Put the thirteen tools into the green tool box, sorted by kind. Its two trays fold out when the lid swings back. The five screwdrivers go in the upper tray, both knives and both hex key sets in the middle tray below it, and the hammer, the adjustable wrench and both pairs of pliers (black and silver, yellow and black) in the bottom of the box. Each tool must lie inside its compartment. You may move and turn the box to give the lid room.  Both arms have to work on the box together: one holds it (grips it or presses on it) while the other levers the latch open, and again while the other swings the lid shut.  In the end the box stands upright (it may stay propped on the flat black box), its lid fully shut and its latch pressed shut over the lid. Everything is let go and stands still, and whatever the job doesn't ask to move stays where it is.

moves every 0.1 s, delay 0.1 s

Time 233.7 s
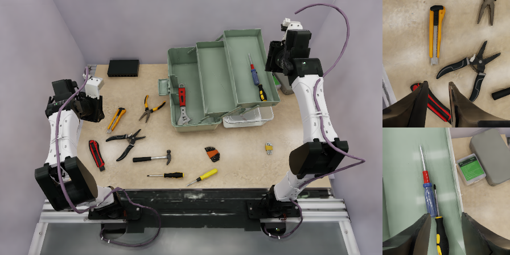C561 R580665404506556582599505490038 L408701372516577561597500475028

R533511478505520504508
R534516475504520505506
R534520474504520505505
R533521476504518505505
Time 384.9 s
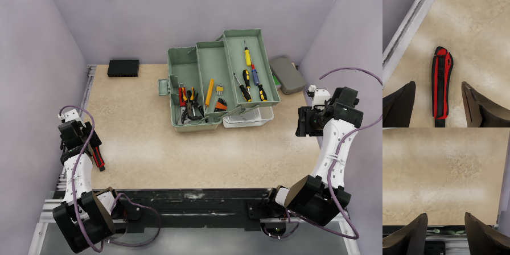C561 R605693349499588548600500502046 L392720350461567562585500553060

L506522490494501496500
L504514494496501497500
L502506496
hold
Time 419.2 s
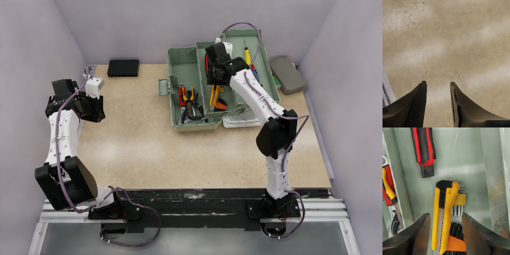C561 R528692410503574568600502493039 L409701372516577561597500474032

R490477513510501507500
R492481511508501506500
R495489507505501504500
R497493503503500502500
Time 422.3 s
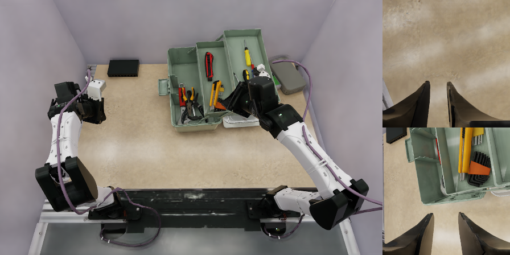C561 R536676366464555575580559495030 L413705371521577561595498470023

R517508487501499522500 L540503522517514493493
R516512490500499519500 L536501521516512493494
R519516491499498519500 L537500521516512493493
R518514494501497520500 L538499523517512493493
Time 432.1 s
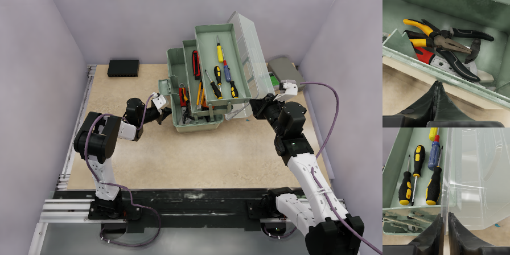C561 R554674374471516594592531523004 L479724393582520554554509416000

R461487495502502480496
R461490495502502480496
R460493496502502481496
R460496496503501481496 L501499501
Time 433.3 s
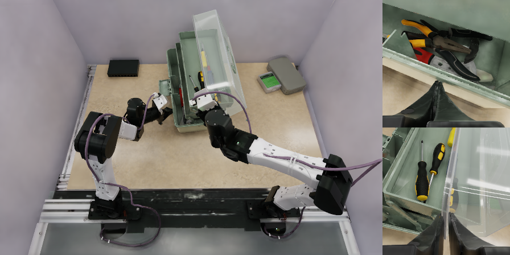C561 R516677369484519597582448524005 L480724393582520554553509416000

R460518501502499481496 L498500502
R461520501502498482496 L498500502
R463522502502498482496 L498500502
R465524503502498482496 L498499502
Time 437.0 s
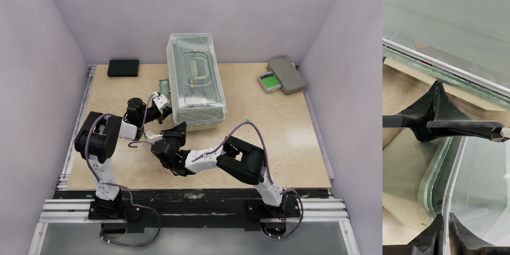C561 R491713369501518598506402518005 L480724394581519556555510417000

R492498501499496503495 L502500497
R492498501499496503495 L502500497
R492498501499496503495 L502500497
R493498502499496503495 L502500497
R493498502499497503495 L502501497
R493498502499497503495 L499500497
R493498501499496503495 L496500496
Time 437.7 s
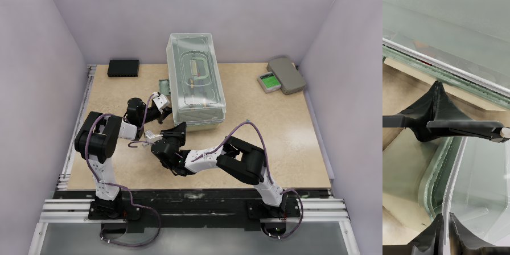C561 R491713369501518598507402518005 L480724394581519556555510417000

R494498501500496503514 L496500496
R494498501500497503506 L497501496
R495498501500497503505 L498501495
R504497501501502503500 L498501495
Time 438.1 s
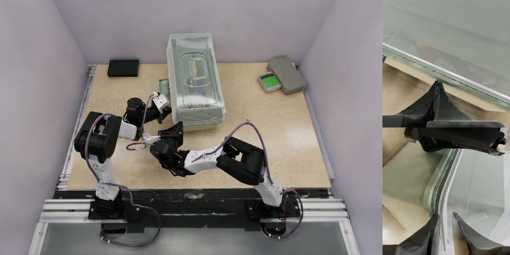C561 R486713369493521598505402521013 L479723395581519556555510417000

R510497501502505502500 L498501495
R510497501502505502500 L498501495
R510497501502505502500 L498501495
R510497496502505502500 L498501495
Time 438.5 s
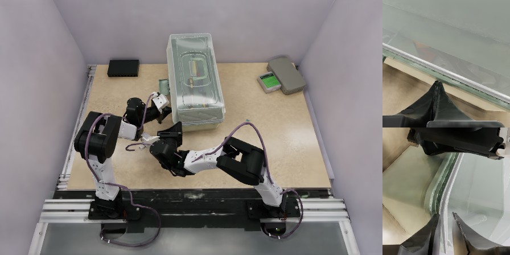C561 R486713369493521598505402521013 L479723394581519555554510417000

R510498490502504502500 L498502496
R511499484502504502500 L498502497
R511500479501504500500 L498502498
R512500481501504499500 L498502498
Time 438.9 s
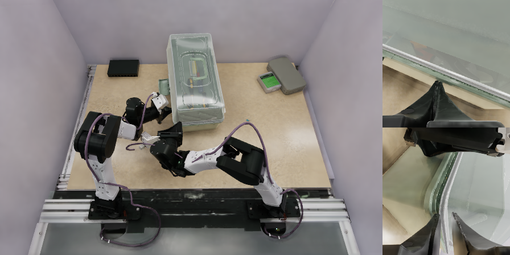C561 R486713368492520598510403520012 L479723394582519554553510416000

R513499484501505497500 L498502498
R514503485501503494522 L483502497499496501500
R515508485500501491522 L468501497499494501500
R515517484499499488517 L460500498499493501500
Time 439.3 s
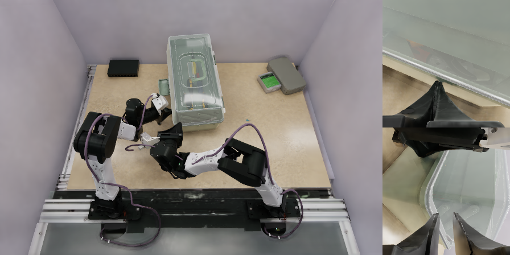C561 R487710366492517598515403518032 L478724391583519553552508415000

R514520485498499486500 L454498510500493501500
R512517487498500487500 L457500518500495501500
R510514490498500489500 L463503520499497502500
R511514491498501489500 L469502530
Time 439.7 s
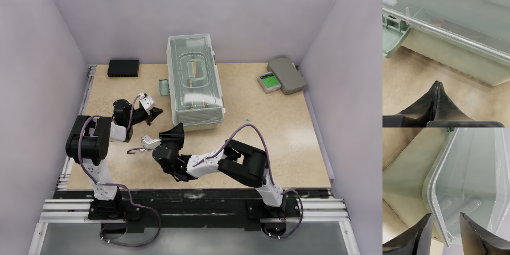C561 R487712365491517598512402518033 L464723393579519558558508419000

R511515491498501489500 L475501538
R511515490498501489500 L479505539
R511514491498501489500 L485511527496499501500
R508510494498501491500 L490513522495499501500
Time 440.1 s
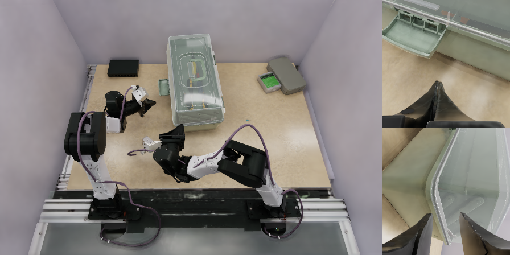C561 R489714363492517598508402518033 L458720403579517558557512419000

R506507497498501493500 L494512521495499501500
R504504500499501496500 L495509525496499501500
R502502500 L495509525497498501500
L495510521497497501500
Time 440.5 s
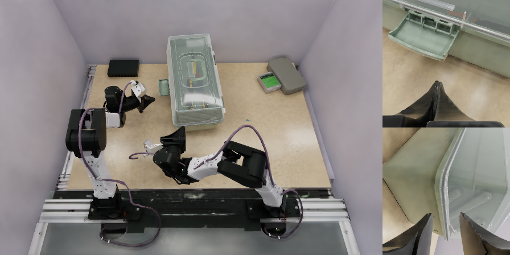C561 R490715363493519598502402519033 L458719408580518557556511418000

L495511518496497501500
L495511518496497501500
L494510519497497501500
L494510519497497501500
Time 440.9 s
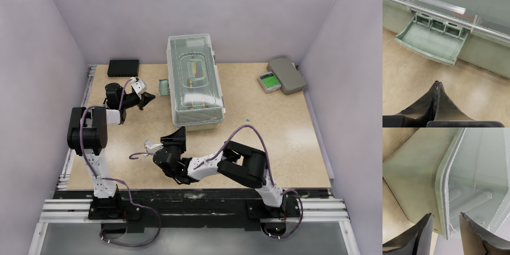C561 R490715363494519598502402519033 L457719411580518557556510418000

L495511516497497501500
L495511513497497501500
L495510511497497501500
L495510510497497501500
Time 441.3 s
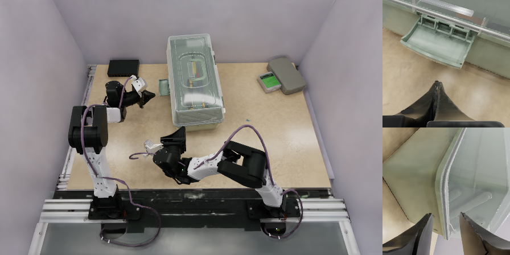C561 R490715363494519598502402519033 L457720412580518557556510418000

L495510510497497501500
L495509508498497501500
L495508505498497501500
L496503504
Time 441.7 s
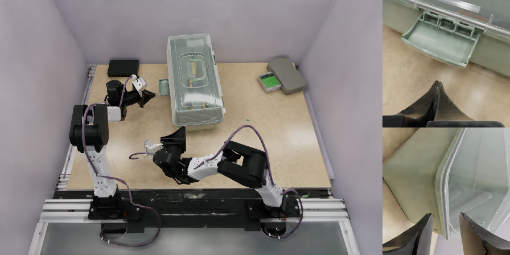C561 R490715363494519598502402519033 L457722414580520557556508418000

L496500504
L497498504
L498499502
hold
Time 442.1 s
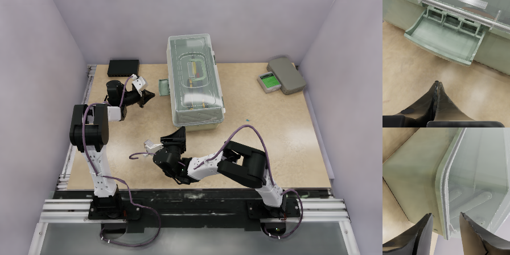C561 R490715363494519598503402519033 L456722415578521558558508419000

hold
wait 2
R499505511501502498500
R499509521503503495500
R498511527503503495500
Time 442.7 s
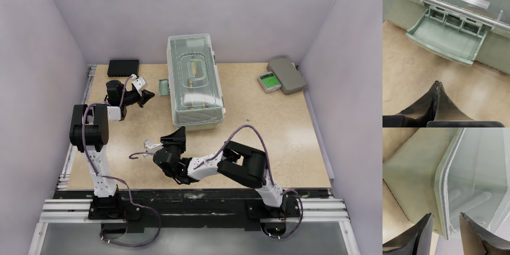C561 R489715363493518598504402518033 L456722415578521559558508419000

R499511532502503495500
R500506524501501496500
R497500515
R494500508 L510499508502503497500
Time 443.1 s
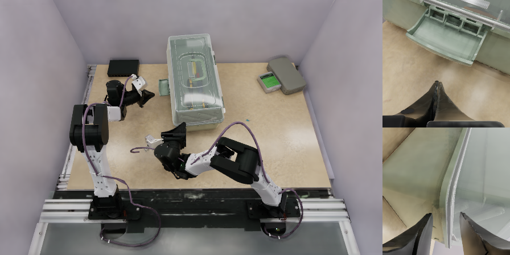C561 R491718369498517599501401517033 L456722415578521559558508419000

R494501507 L520500517503504495500
R494501507 L523490516503505495500
R494501507 L524479509501504495500
R495501506 L521475500501504496500
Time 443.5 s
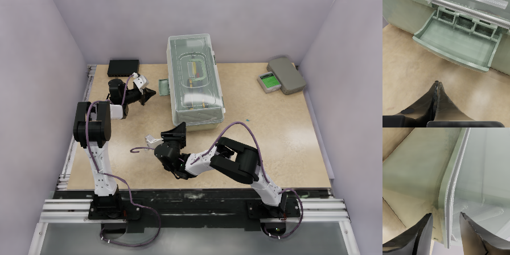C561 R491718369498516599500401516033 L459724420579518558558508419000

R495501506499499500466 L517469498501503497500
R495501506499499500466 L514467497501502497500
R496502506499499500477 L513465497501502498500
R498500505500500501486 L514463497502502498500
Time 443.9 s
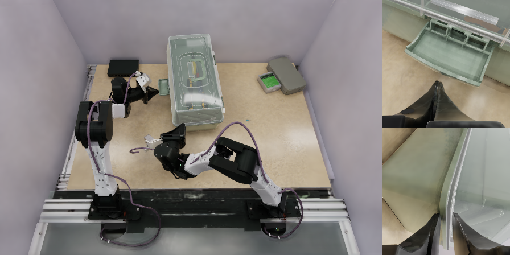C561 R490718370498516599499401516014 L461721420580518557556507418000

R498499505500500501486 L513464498502501498500
R499500504500499501486 L512468497
R499500504 L514469497
R499499503 L516467497502502498500
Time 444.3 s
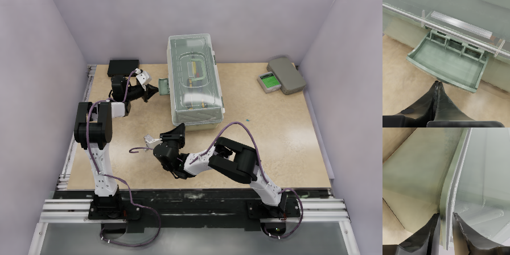C561 R490718370498516599498401516014 L462719420580518558557507418000

R499500503 L517466497503502498500
R499500503 L519463497503503498500
R499500503 L519464496504503498500
R499500503 L519464496505504498500
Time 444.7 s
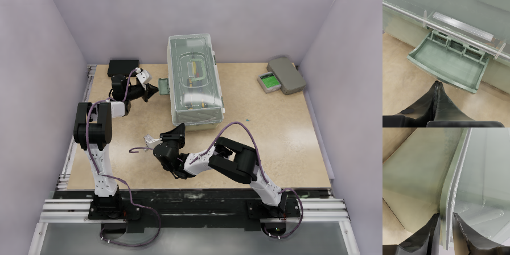C561 R490718370498516599498401516014 L461718420579520558559505419000

R499500503 L519465496505504498500
R499500503 L519468496505504498500
R499500503 L518470495504505498500
R499500503 L516472495504504498500
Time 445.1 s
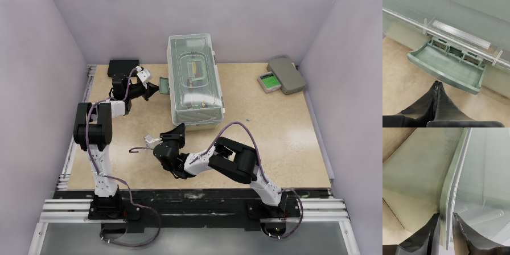C561 R490718370498516599498401516014 L464716420579519558558506419000

R499500503 L511475496503503498500
R499500503 L505484497502502498500
R499500503 L500496499
R499500503 L497505500
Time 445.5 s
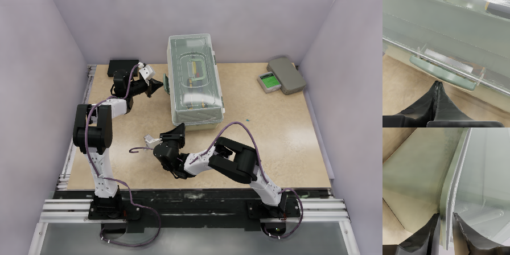C561 R490718370498516599498401516014 L467708419581515556555509417000

R499500503 L497507501
R499500503 L496507501
R499500503 L497507501
R499500503 L497507501
R499500503 L499507501
R499500503 L499507501
R499500503 L499506500
R499500503 L499506501
R499500503 L499506500
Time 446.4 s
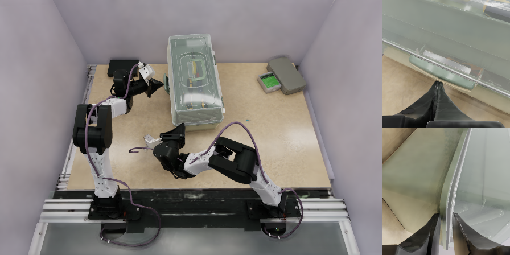C561 R490718370498516599498401516014 L468708419582514556555508417000

R499500503 L499505500
R499500503 L499503500
R499500503
R499500503
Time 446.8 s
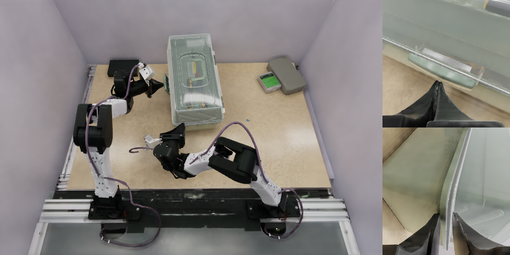C561 R490718370498516599498401516014 L468709419582515556555508417000

R499500503 L502498501500500502500
R499500503 L505494502
R499500503 L508493502500500503500
R499500503 L510490503500499503500
R499500503 L510489504501499503500
R499500503 L513489503501499503500
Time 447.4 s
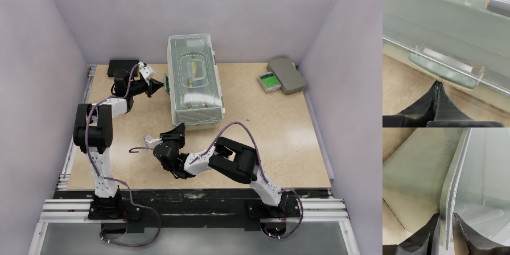C561 R490718370498516599498401516014 L468709419582517555555507417000

R499500503 L513489503501499503500
R499500503 L513489502
R499500503 L511489502
R499500503 L509489501
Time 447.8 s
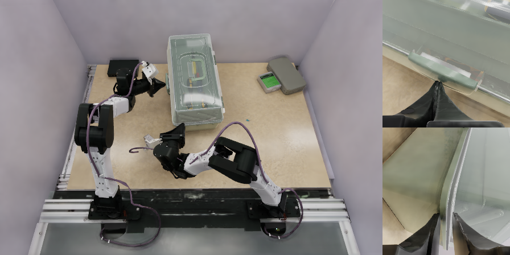C561 R490718370498516599498401516014 L470709420581518556555507417000

R499500503 L507488502503500501500
R499500503 L507488502503500501500
R499500503 L507488502503500501500
R499500503 L507488502503500501500
R499500503 L506489501503500501500
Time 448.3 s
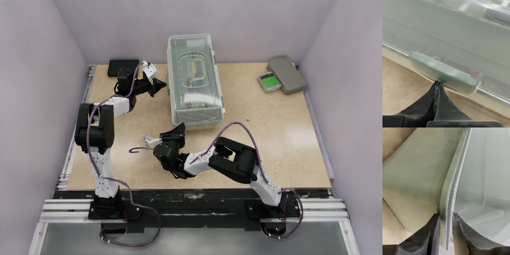C561 R490718370498516599498401516014 L471709420581518556556507417000

R499500503 L505489500
R499500503 L505490499
R499500503 L505490498
R499500503 L505490498
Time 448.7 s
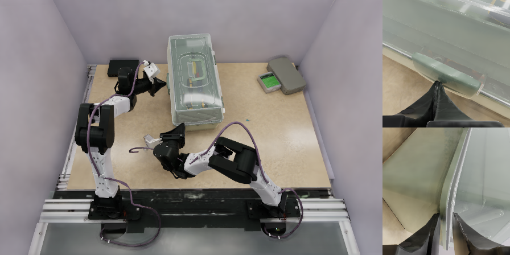C561 R490718370498516599498401516014 L470709421580519557557508418000

R499500503 L505491498
R499500503 L505491498502502499500
R499500502 L504492498502503499500
R499500502 L504493498502503499500
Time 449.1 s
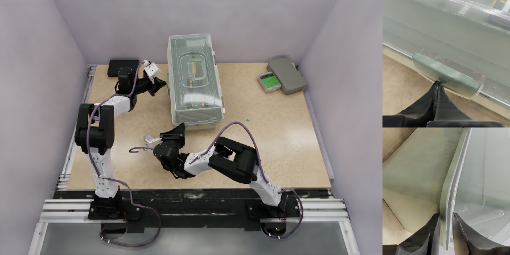C561 R490718370498516599499401516014 L471708421579519558557509419000

R499500502 L504494498501503499500
R499500502 L504496498
L504497497
L503498497
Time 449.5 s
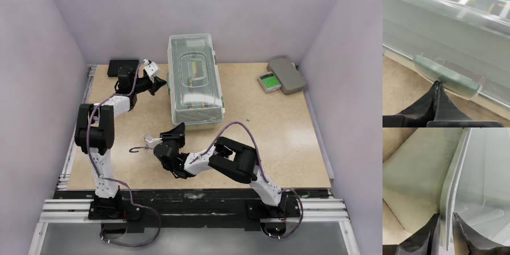C561 R489718371498516599499401516014 L471707421580519558557510418000

L503499497
L503500497
L502500498
L502500497
L502500498
L502500498
L502500498
L502500498
L502500498
L502501498
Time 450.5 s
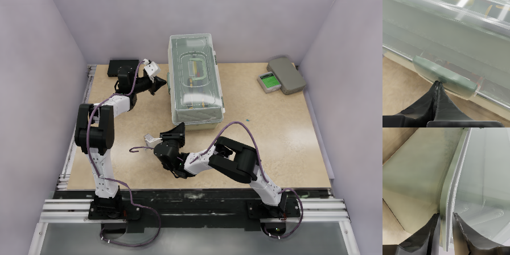C561 R489718371497516599499401516014 L471706421580518557556510418000

L501501499
L500502499
L500502499
L493500499
L487497498
L479493499
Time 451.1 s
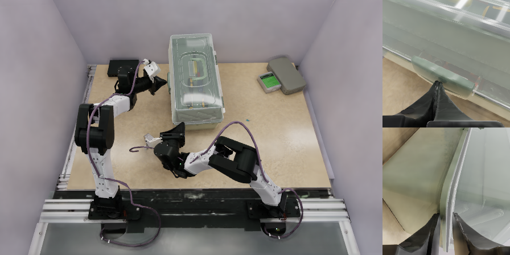C561 R489718371497516599499401516014 L472706420582517555554510417000

L472490501
R500500499499500500526 L464482507500498502500
R500500499499500500526 L455478514499495503500
R500500499500500500524 L455489518498491504500
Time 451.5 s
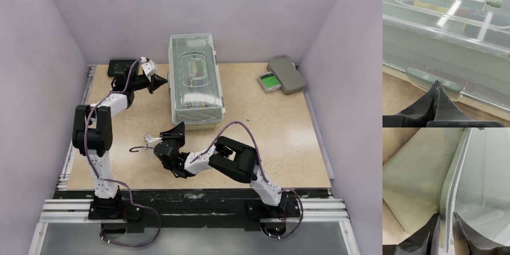C561 R488719371495518598499402518036 L472696417588513545544512411000

R504497499501503500500 L457505517496488504500
R505495490501503500500 L466520514494487504500
R505494482501503500500 L470526514492487504500
R508490473501503499500 L471526515493486504500
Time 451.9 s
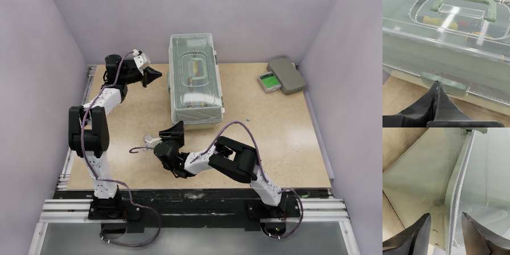C561 R488719371494518598500402518038 L468691418589511544543513411000

R511486467501503499500 L471525516494486504500
R513485466502504497500 L474523516495486504500
R515483467502505497500 L476521515495487504500
R519485472502506496500 L483519513496489503500
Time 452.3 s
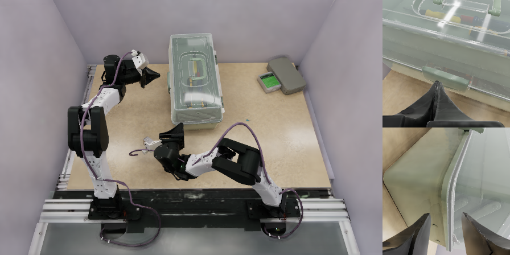C561 R487717366491518598503402519038 L464693419587514548547512412000

R523488476502507495500 L491517509496492502500
R523488478502507495500 L496514506497495501500
R521488479503507495500 L499512504498497501500
R521488479502506495500 L500509501
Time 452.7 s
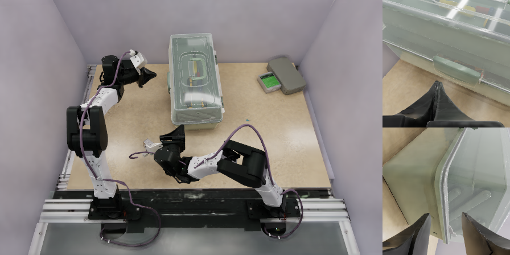C561 R489714364491519598503402519038 L461696421583517553552511415000

R521489479503506495500 L501506500
R520488478502506495500
R517490480503506495500 L501499499
R516492482503506495500 L501498499
